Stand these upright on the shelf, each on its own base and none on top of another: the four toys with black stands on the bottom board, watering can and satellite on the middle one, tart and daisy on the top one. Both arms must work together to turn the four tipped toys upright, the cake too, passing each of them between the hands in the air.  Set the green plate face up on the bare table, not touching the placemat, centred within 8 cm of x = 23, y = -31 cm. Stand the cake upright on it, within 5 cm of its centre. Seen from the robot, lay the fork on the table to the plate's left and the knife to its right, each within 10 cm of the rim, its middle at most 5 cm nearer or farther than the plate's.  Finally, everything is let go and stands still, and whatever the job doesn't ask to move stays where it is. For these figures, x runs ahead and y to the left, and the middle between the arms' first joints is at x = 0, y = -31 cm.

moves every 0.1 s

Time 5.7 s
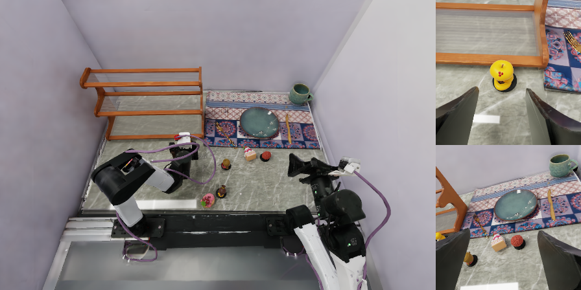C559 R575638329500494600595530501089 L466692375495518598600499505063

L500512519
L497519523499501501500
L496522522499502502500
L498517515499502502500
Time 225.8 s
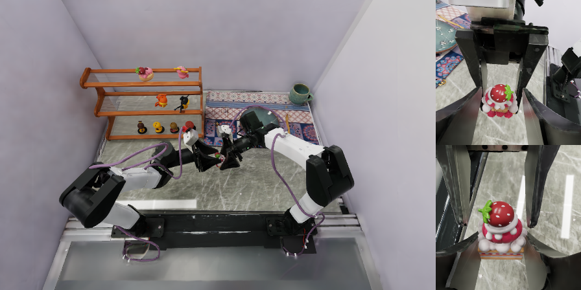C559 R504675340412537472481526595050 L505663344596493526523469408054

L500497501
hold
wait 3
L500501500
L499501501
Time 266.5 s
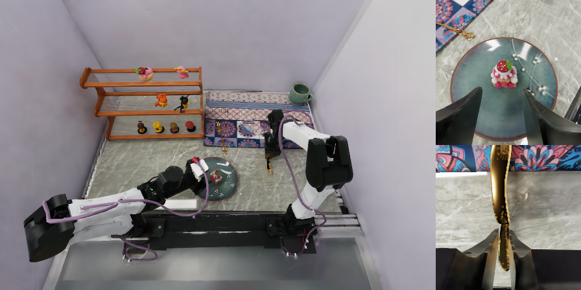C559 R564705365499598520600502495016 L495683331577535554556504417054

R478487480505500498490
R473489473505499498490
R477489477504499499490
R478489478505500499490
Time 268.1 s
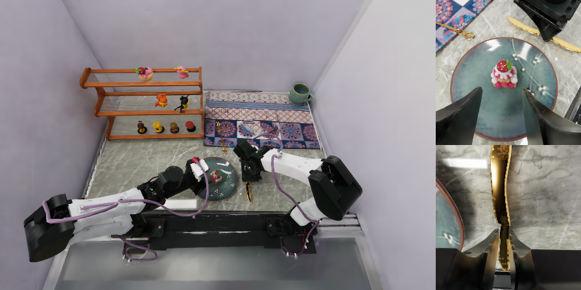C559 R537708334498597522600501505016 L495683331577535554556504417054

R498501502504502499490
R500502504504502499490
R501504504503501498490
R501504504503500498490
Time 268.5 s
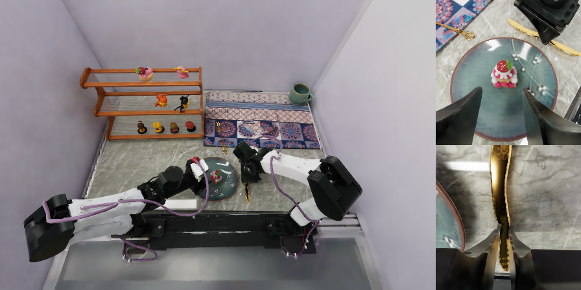C559 R536709334497597524600502504016 L495683331577535554556504417054

R501504503502500498490
R502505503502500498490
R502502503502500497490
R502501502502500497490
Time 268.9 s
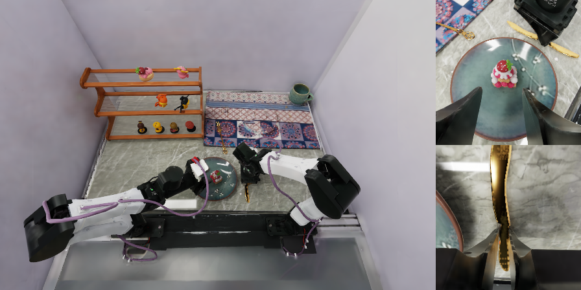C559 R536711334497597524600502504016 L495683331577535554556504417054

R502498503502500497490
R502498502502500497490
R502498502502500497490
R502498502502500497490
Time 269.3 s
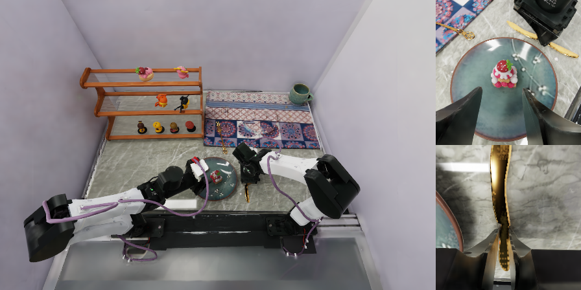C559 R536711334498597525600501504016 L495683331577535554556504417054

R502498502
R501498501
R501498501
R501498501
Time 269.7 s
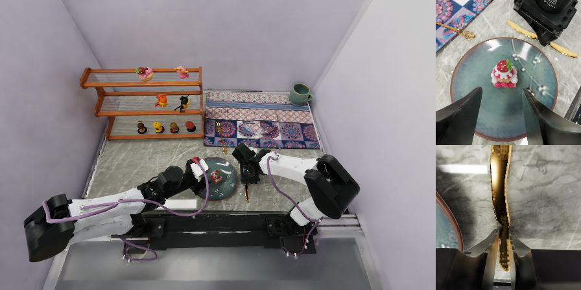C559 R536711334499597526600500504016 L495683331577535554556504417054

R501498501
R501498501
R501498501
R500498501
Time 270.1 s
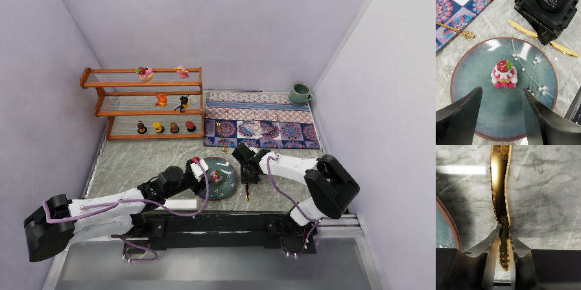C559 R537711334500597526600499503016 L495683331577535554556504417054

R498498501
R498499501
R498499501
R498499500
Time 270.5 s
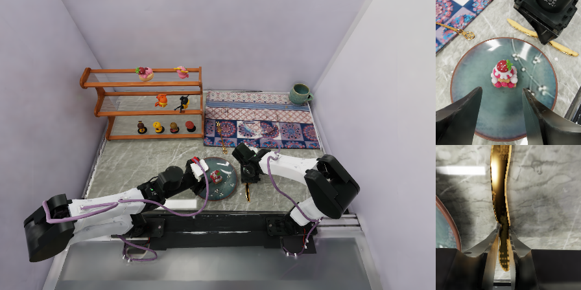C559 R537711335501596527600498503016 L495683331577535554556504417054

hold
R498500500499500501518
R499500500499500501518
R499500499499500501517
hold
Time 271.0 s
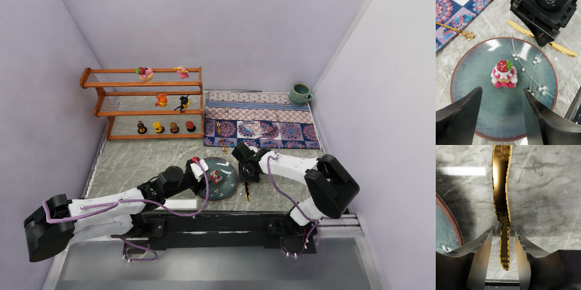C559 R536711335500596527600499503033 L495683331577535554556504417054

R500501498
R500501498
hold
R500492499 L492496505499496501500
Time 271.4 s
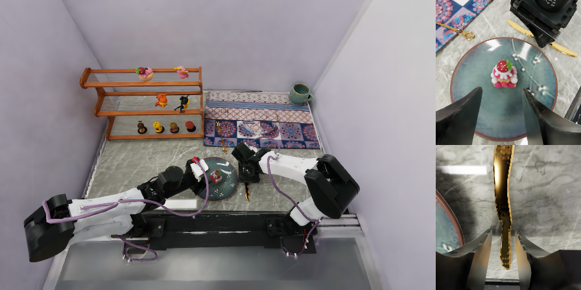C559 R536711335500597526600500503033 L495683331577535554556504417054

R501484499 L484492510499493501500
R499474502 L472486516498488501500
R498467504 L464480522498484501500
R498464505502499501500 L461478524497482501500
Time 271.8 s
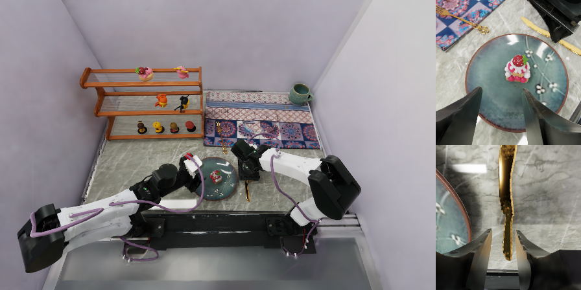C559 R535706335500597525600499503033 L489681334572536559562504422054

R497472509 L461477524496482502500
R496481514500498500500 L460479524496482503500
R495488518 L459481522495483503500
R494495522499498499500 L459480521495483503500
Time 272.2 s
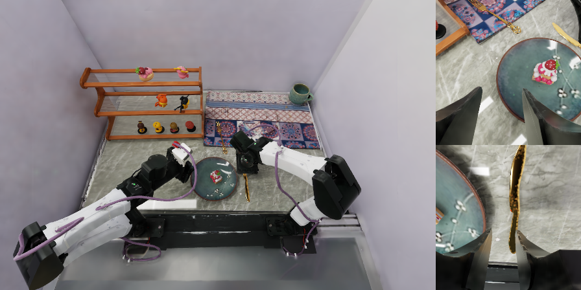C559 R532698340498596527600501505033 L475674343558538572577503436054

R493499524 L460478521495484502500
R492500525499497499500 L463477519496485502500
R491499527 L464475519496485501500
R490498527500497500500 L465474518496486501500
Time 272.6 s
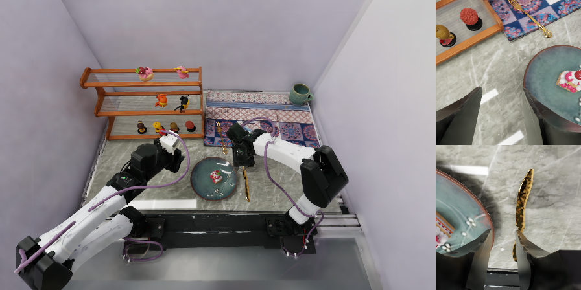C559 R529698348498597526600500508033 L463668351543542580587504451054

R490498526 L466472518496487500500
R491499526500497500500 L468471518496488500500
R491499527 L469472517496489500500
R492499527500498499500 L471472517496489500500
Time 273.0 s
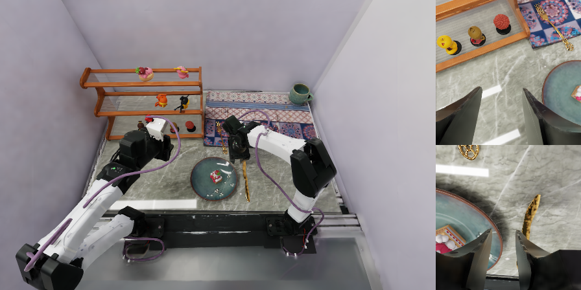C559 R525698355497597526599500510033 L453661357532543584593503463054

R491499527500498499500 L470471517496489500500
R491499526500497499500 L470470517497489500500
R492499525 L471470517497490500500
R493499526 L470469517497490500500
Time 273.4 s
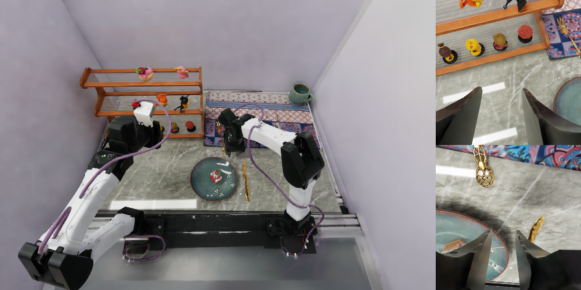C559 R521698364497596526599500513033 L443652364520545587597502476054

R493499526500498500500 L470469517497489500500
R492499526 L470469516497489500500
R492499525499497499500 L470469516497489500500
R492499526 L469469516497488500500
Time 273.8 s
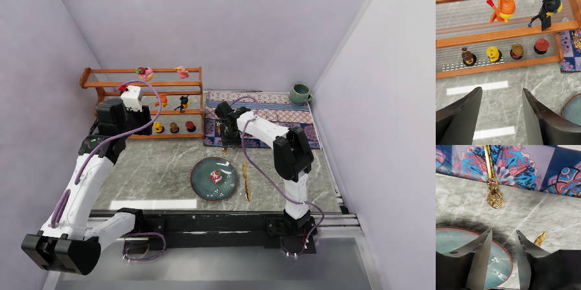C559 R517698374496596527599500515033 L433642371509547588599502489054

R493500525499498499500 L468470516497488500500
R492500528499498499500 L471474513497489499500
R492500528499498499500 L475478509497490499500
R494500523 L482485504497492499500
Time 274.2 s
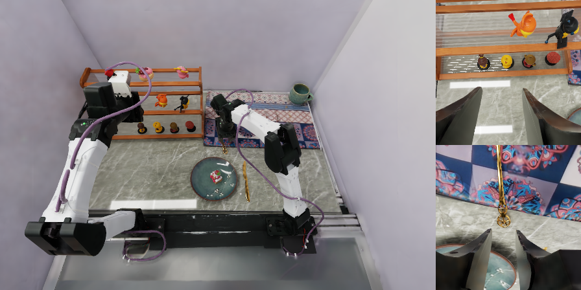C559 R512697383494596528598501518033 L426635377501549587600501498054

R496501519498498499500 L489490500498494500500
R499501514498498498500 L492494497498496500500
R498500516 L494495497499497500500
R499500514 L495493498
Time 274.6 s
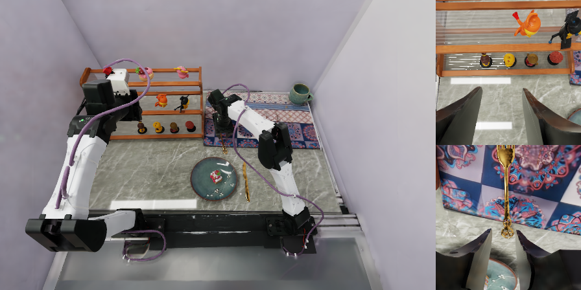C559 R509697389494596527598500520033 L425635377499551586600501500054

R501501510498499499500 L494492498
R502501507 L495492499
R503501505 L495492499
R502501507 L497496499
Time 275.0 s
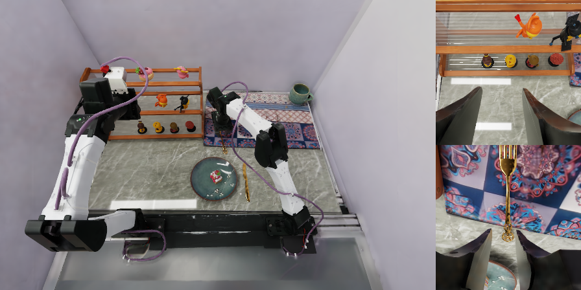C559 R508697391494596526598500521033 L424633377498550586600501501054

R501501509 L498499499
R501501509
R503502506
R504502503
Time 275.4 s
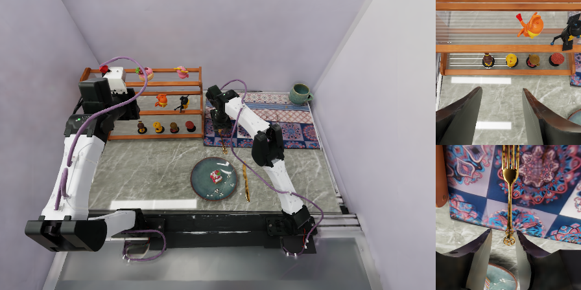C559 R507697394494596526598500521033 L423633376498551586600501502054

R504501501
R504501501
R503501503
R503501502
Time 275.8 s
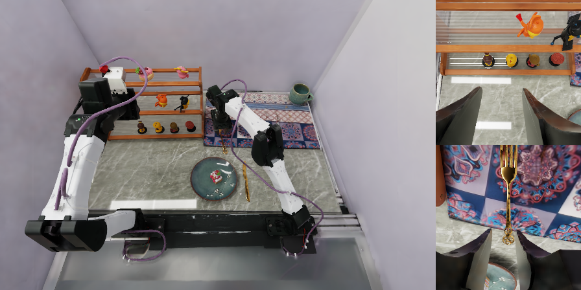C559 R508697393495597526598500521033 L423633376498551586600501502054

R502501502
hold
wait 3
R500506500
R500512500500499500500
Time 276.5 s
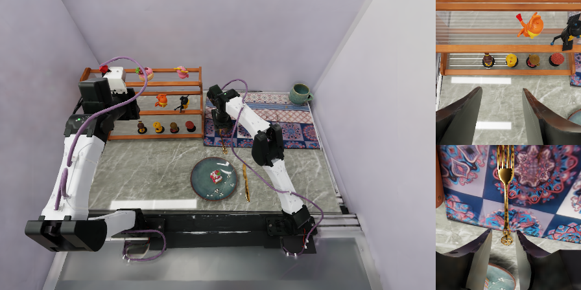C559 R508697394495597526598500520033 L423633376498551586600501502054

R500521500
R501525500
R500521502
R498513505504499502500
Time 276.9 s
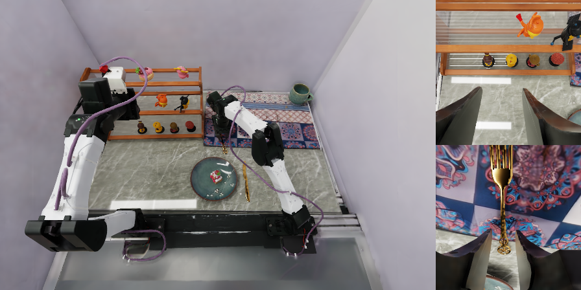C559 R510706392497598522598498521033 L423633376498551586600501502054

R497507507505499503500
R497504507505500503500
R498501506504500503500
R498499506504500503500
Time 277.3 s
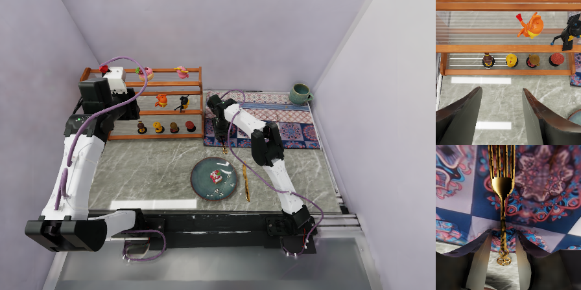C559 R509711393496597523598499522033 L423633376498551586600501502054

R499498505504500502500
R499499504503500502500
R499501504503500501500
R499501504503500501500
R499501504503500501500
R499501503503500501500
R499501503503501501500
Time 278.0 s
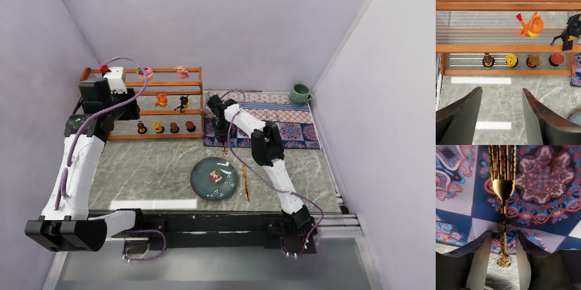C559 R509711393496597523597499522033 L423633376498551586600501502054

R499501503503501501500
R499501503503501501500
R499501503
R499501503
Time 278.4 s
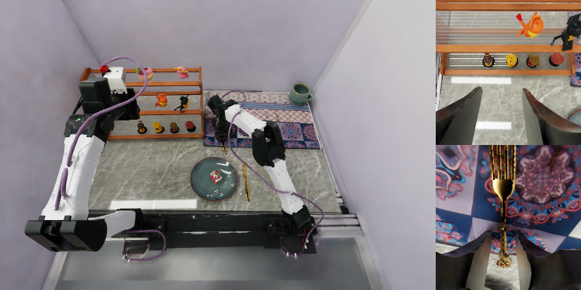C559 R509711393495597524597500522033 L423633376498551586600501502054

R499501503
R499501503
R499501503
R499501503
R499501503
R499501503501500500468
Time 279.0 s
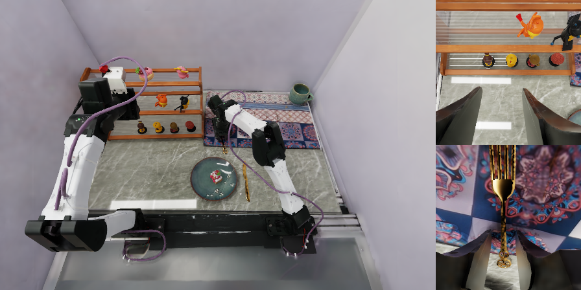C559 R509711393495597525597499522027 L423633376498551586600501502054

R500501503501500500468
R499501502500500501480
R500502498499500500494
R500501498499500500494
R501501498499500500494
R501495498
R501488498
R499474493498501502494
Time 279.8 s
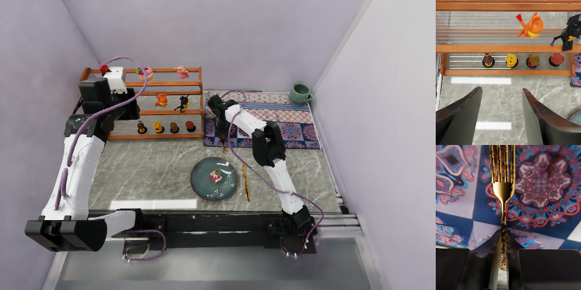C559 R509711394494596526597500522008 L423633376498550586600501502054

R498461488498501504494
R492447472496503511494
R486434458495505518494
R487437463497504516494
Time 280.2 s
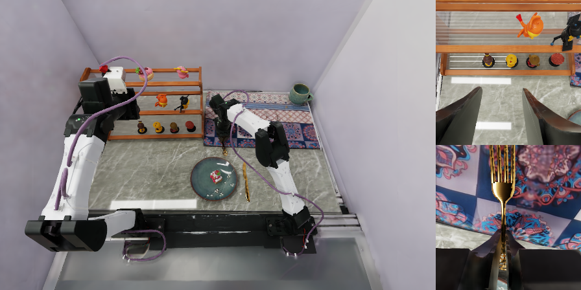C559 R509705387489597521598507519008 L423633376498550586600501502054

R482433461497505520494
R478438457496506523494
R477450446493506521494
R473452447494505520494
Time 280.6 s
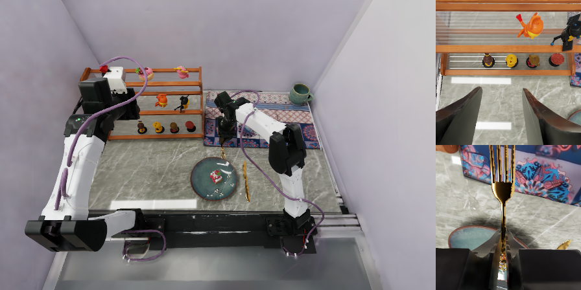C559 R507692376476595518597523511008 L423633376498550586600501502054

R469453457497504519494
R466462460498503516494
R467470459498504512494
R471475464498503509494
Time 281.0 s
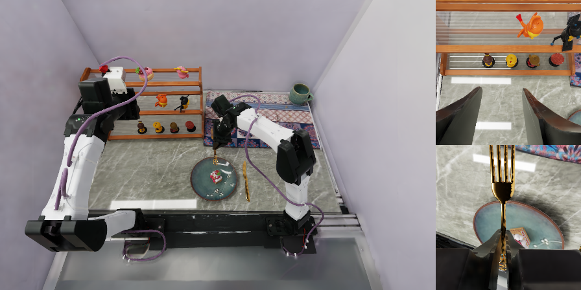C559 R499686365466592517594534507008 L423633376498550586600501502054

R468481464499503505494
R467485466501503503494
R470488469502504501494
R470495470503504497494
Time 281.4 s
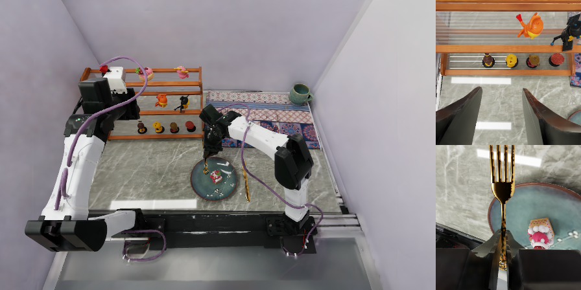C559 R489686354465592515594534506008 L423633376498550586600501502054

R471499474504504494494
R469505477505504492494
R477504486504504493494
R478509486503504491494
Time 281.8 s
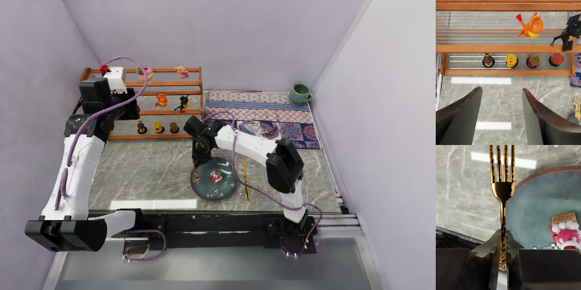C559 R479689346471594519596529507008 L423633376498550586600501502054

R479511486503504489494
R473513483504504487494
R479510483503503489494
R481512478503503487494
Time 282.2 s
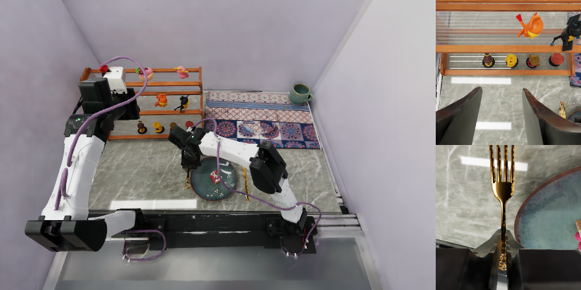C559 R471695343478595521598521506008 L423633376498550586600501502054

R484512479503503486494
R479512481504504485494
R485511482503503487494
R493513481502503487494
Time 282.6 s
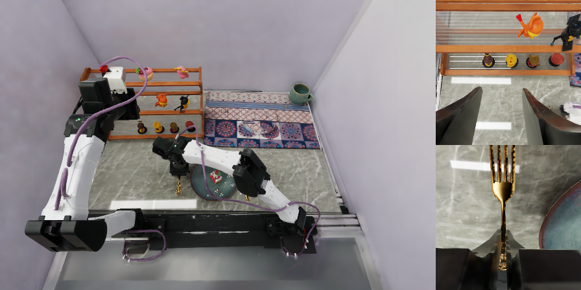C559 R461701338486596524599512506008 L423633376498550586600501502054

R501511485502503488494
R501508490502503490494
R501507491502502491494
R503502492502501492494
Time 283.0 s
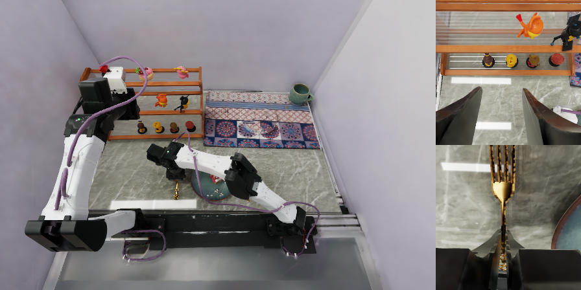C559 R458707335494597525600505504008 L423633376498550586600501502054

R506501493502501494494
R507499495502501495494
R507501496502501496494
R508503495502500495494
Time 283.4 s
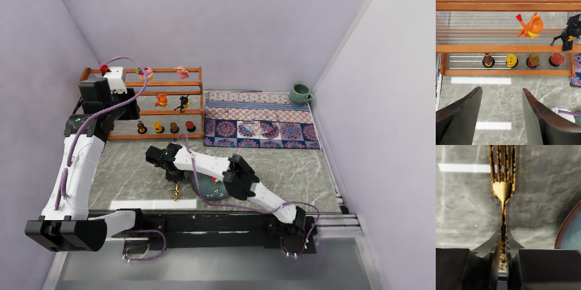C559 R459709335496597525600503503008 L423633376498550586600501502054

R508504495501500495494
R506503496502500496494
R505504496502500497494
R505504496502500497494
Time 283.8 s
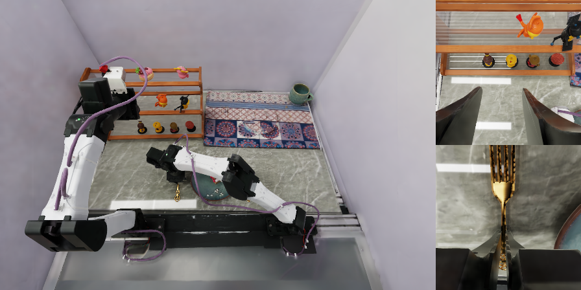C559 R459711335497597525600502503008 L423633376498550586600501502054

R505501496502500497494
R504498496502500497494
R504498496502500497494
R504498496502500497494
R504498496502500497494
R504498496502500497494
R504498496502500497494
R504498496502500497494
R504498496502500497494
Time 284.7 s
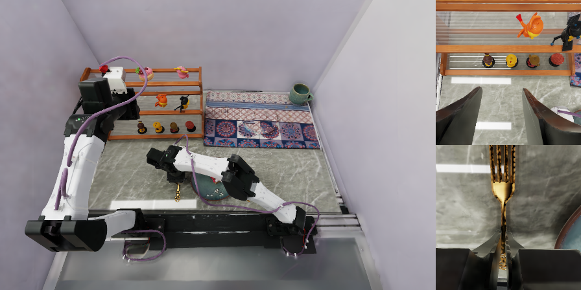C559 R459711335497597526600502503008 L423633376498550586600501502054

R504498496
R503498497
R502498497
R503498499
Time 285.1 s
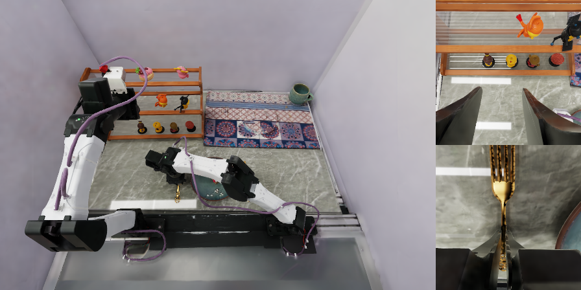C559 R459711333499596528600501504008 L423633376498550586600501502054

R502498500
R502498502
R502498502
R501498502
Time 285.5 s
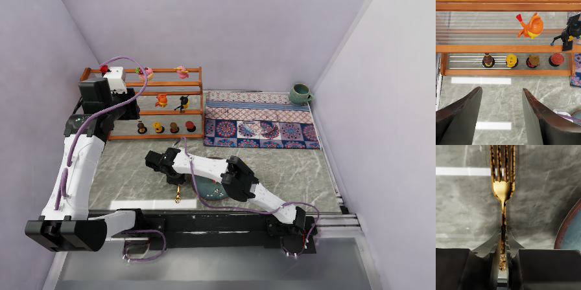C559 R460711333499596528600500504008 L423633376498550586600501502054

R501498501
R500498501
R500498500
R500498499
R499498499
R499498499
R499498499499499501526
R499498499499499501526
R499498499499499501522
R498498500
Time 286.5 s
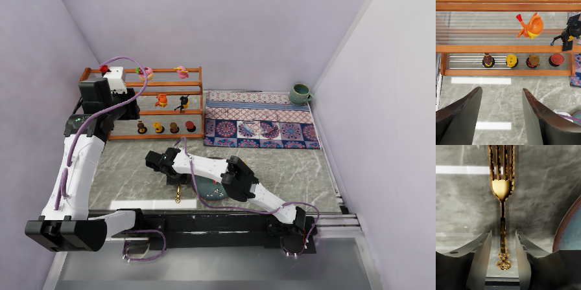C559 R460711333500596526600499504033 L423633376498550586600501502054

R498498501
R498498501
R498498502
R498489502
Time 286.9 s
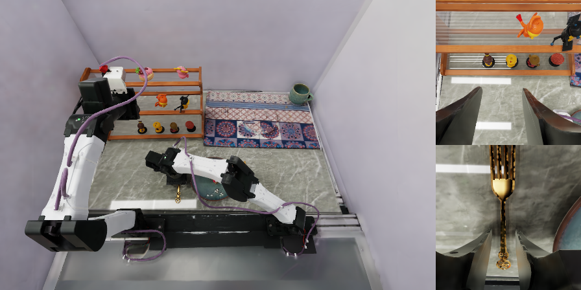C559 R460711332499597526600499505033 L423633376498550586600501502054

R498480502
R501466502
R504458503501501501500
R515465504502500500500
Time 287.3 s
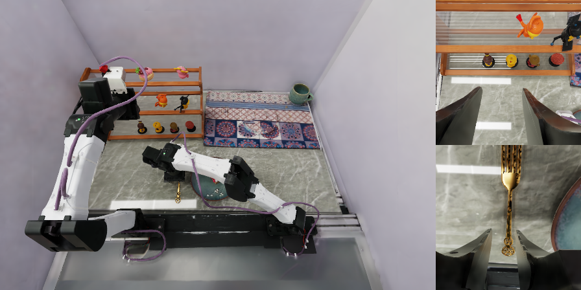C559 R459703333497596527600502505033 L423633376498550586600501502054

R522471507503500500500
R528478510505499501500
R526481516507499504500
R522485519509499506500
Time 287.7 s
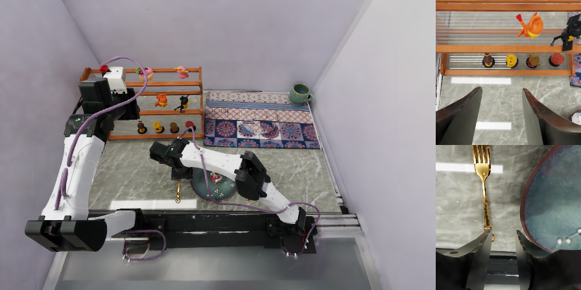C559 R468697333499596526600500506033 L423633376498550586600501502054

R518487522511499507500
R516488523512499507500
R516488523512499507500
R519487524512499506500
